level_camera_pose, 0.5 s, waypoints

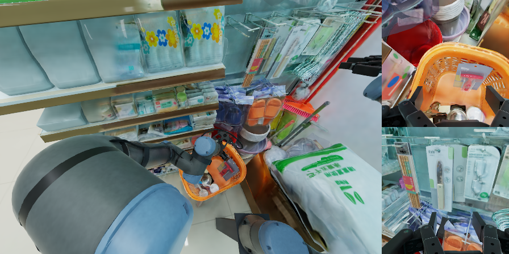R 576 267 465, -52 34 79, 84 0 55, 53. L 169 713 315, 40 86 32, 64 -1 -77, 87. Camera 1602, 0 83 56, 100 1 0
R644567366448534579584500555053 L542678329540586532564499423087

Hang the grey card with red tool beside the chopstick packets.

R644567366449534579584500555054 L558727318545586526552499415088
